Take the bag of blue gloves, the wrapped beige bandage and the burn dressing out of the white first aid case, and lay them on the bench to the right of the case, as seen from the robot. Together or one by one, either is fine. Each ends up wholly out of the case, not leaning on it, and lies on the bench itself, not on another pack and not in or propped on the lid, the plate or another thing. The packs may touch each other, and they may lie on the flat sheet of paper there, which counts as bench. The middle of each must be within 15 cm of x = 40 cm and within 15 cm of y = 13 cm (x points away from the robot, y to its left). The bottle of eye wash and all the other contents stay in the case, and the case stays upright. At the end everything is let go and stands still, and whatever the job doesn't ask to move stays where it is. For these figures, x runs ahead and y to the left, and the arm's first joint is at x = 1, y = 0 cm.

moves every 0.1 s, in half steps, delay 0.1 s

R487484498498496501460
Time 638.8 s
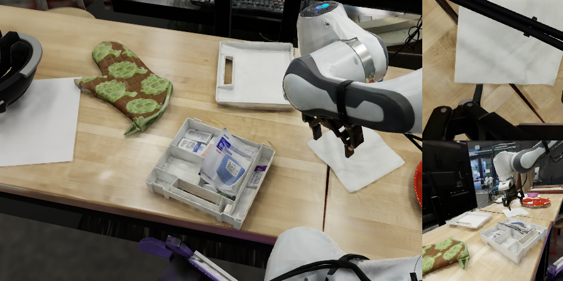C553 R575707398526595482559470425089e589600303

R474466497498490501460
R445436491494480500460
R422414483490472501460
R395408476488466501460
R380410475488462501464
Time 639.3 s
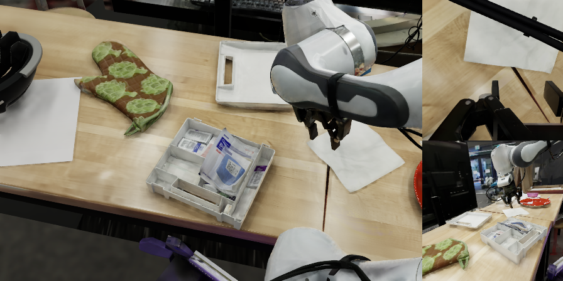C553 R566698398528595483566468432051e588599303

R366432470486462502474
R358450471486464502483
R352474470486466502493
R350486471485466500500
R350494471485466498500
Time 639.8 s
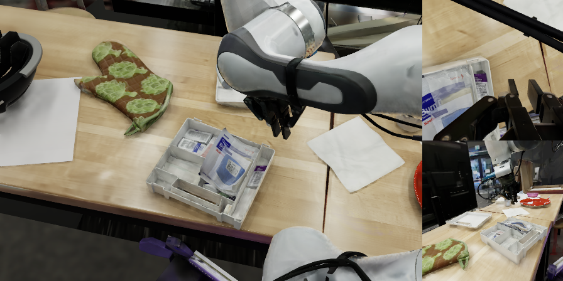C553 R540687393529594484580467450020e584596307

R350496473486468496500
R365494479488470495500
R379492485490474495500
R408492498493482496500
R429492506493486498500
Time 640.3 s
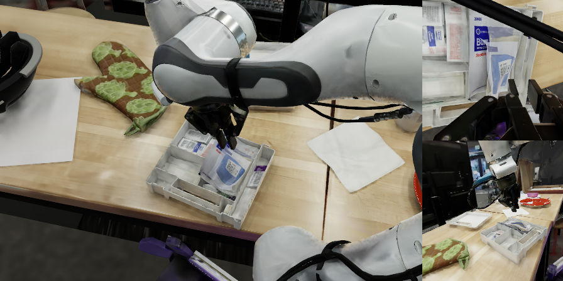C553 R513687386532593485588465469020e575593317

R458494514496492499500
R478494517
R490494517
R494494514
R493496512
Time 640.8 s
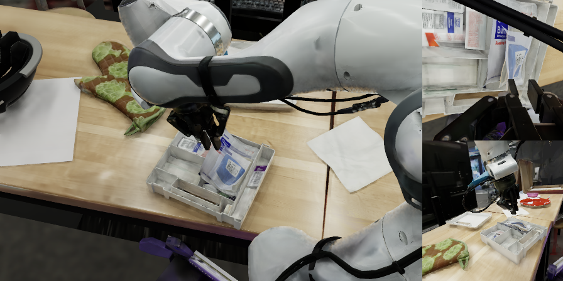C553 R507687386534593485589463474020e569591320

R493496512
R494498508
R497498503
hold
hold
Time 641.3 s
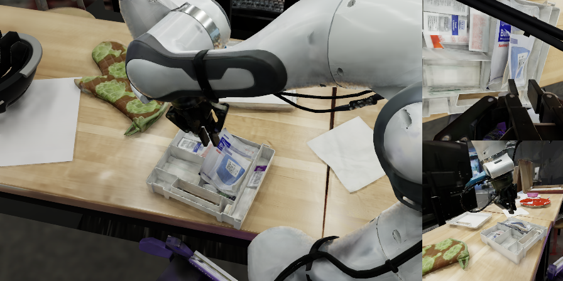C553 R506687388533593484589463474020e567590320

hold
hold
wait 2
R499526484489500482500
R497550468479498462500
R503566466475496449500
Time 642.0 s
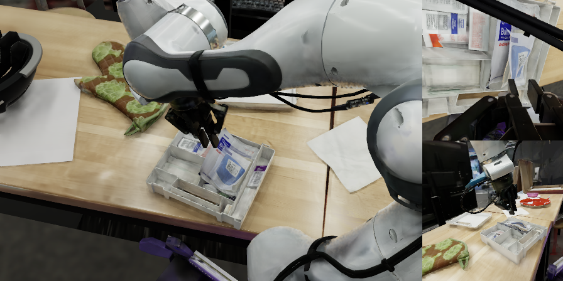C553 R505689386535592481589461475020e563589321

R510554478481494443500
R518524497492494450500
R527506500498496465500
R536512496501498481500
R546520487497502490500
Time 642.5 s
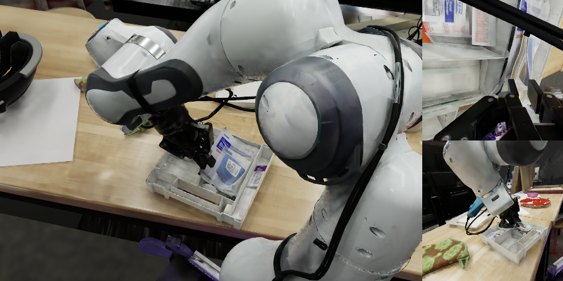C553 R505699383555579474578440483020e541586328

R550526479496502493500
R545526476496500495500
R541522476
R531516478499496496500
R524512481499496496500
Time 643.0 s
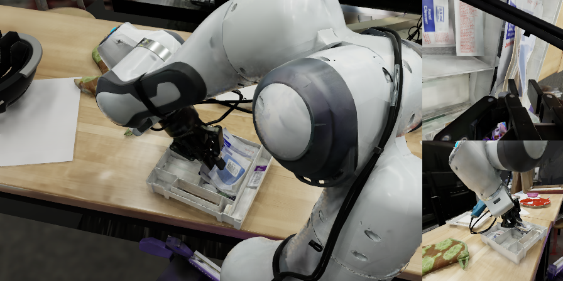C553 R510701382556578472576438481020e541586327

R515506481497496490488
R509502481496496487488
R509494481493496483483
R508484483491496478492
R509466487491498476493
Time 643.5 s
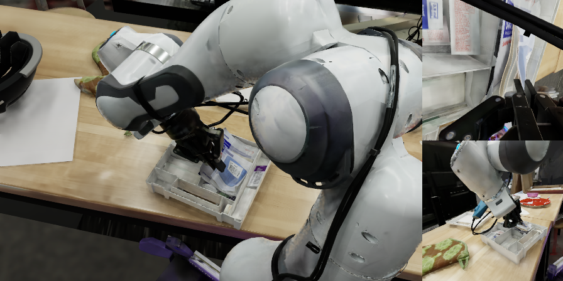C553 R511701381558576471575436483007e540586326

R510452491491498476494
R514450492491498478495
R519452492492500479495
R522464491493500483495
R524474491494498487495
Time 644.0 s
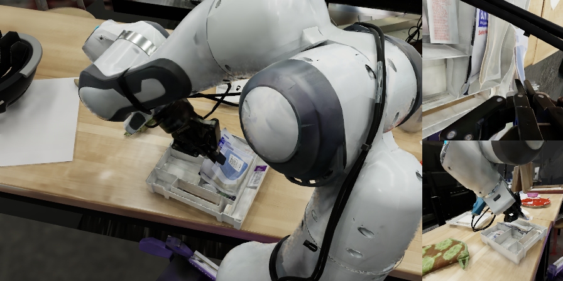C553 R511692380566568468568428486005e537586328

R520486490495498491495
R518492491496498493495
R518494491496496493495
R518494491496496493495
R518494491496496493495
R518494491496498493495
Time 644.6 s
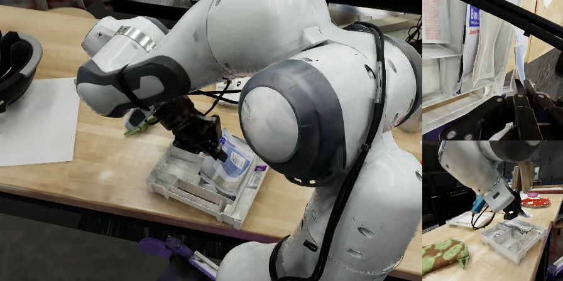C553 R512690380567567467567427487005e537586328

R515498494498498494495
R512502497
R508504498
R506504498
R503504497
